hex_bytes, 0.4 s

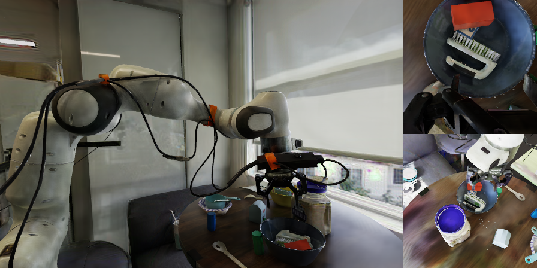R 243 263 581, 12 99 0, -96 11 26, 77. Camera 397, 0 6 100, 100 2 0

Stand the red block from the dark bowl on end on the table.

9587BA8CF83780A756209
